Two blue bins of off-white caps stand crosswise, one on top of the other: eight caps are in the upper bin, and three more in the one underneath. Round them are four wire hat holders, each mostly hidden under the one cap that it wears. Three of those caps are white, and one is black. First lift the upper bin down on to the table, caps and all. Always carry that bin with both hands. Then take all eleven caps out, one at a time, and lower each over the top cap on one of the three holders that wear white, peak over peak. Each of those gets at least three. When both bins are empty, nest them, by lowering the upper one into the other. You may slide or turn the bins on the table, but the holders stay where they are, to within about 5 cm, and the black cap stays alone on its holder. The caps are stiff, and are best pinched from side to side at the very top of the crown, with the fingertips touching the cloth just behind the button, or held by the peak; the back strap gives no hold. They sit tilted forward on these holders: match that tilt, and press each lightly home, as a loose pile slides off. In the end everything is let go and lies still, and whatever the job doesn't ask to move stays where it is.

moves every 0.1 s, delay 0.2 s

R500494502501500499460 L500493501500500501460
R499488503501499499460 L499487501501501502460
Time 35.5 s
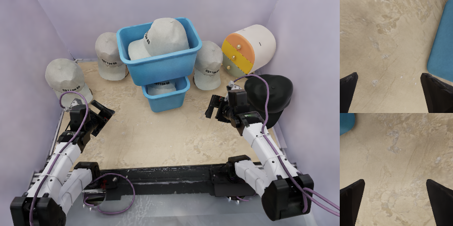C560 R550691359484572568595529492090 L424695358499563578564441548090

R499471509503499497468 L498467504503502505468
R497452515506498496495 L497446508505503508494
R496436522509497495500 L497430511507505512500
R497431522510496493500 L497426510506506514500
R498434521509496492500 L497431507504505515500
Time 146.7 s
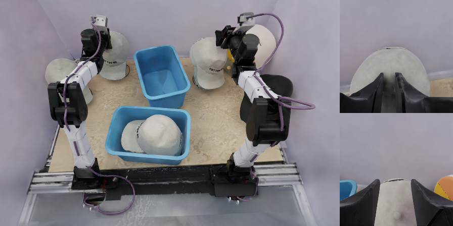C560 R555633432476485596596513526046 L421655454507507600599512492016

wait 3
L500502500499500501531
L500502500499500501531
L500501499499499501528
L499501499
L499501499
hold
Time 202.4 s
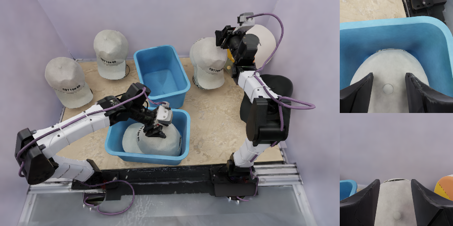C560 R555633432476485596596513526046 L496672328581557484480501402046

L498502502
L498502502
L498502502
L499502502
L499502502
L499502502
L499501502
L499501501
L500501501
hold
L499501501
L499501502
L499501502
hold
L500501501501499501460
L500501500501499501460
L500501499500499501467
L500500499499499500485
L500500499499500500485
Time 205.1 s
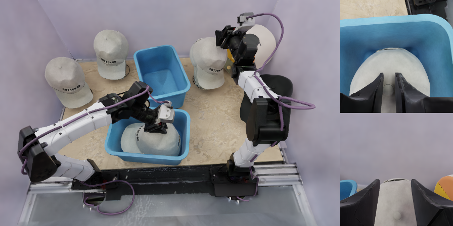C560 R555633432476485596596513526046 L496671329577562485482498402016

L509424501502500492490
L511419501503500492490
L510419500503500492490
L508438498502501492490
L506459497502502493490
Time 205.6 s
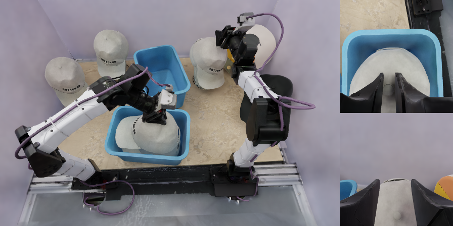C560 R555633432476485596596513526046 L497652330577563488487498401016

L504477496501502493490
L507480499503503492490
L511475501505503490490
L512474502505503489490
L512475502505503489490
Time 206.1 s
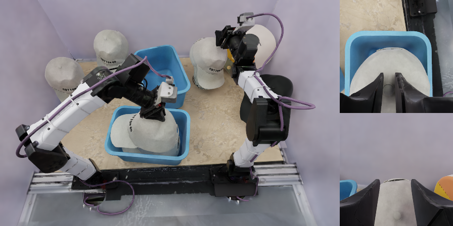C560 R555633432476485596596513526046 L495645329575565487488494401016

L511480502504503490490
L509486501503503492490
L507489500502502494490
L504492500502502496490
L501495500
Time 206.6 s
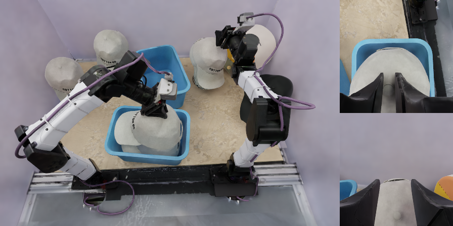C560 R555633432476485596596513526046 L498641330579560488486499401016

L500498499
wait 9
L496496501501497500490
L494492503501494500490
L484486510503488499490
L475482518505482499490
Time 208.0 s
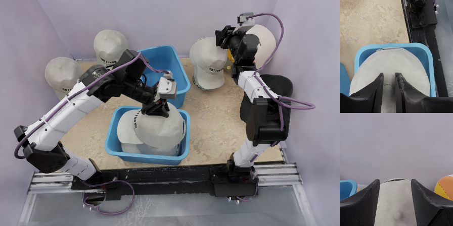C560 R555633432476485596596513526046 L498639330581557488485501401016

L466481525506476499490
L461483531506473499490
L469493528503477501490
L470500529502477502490
L469505532501476502490
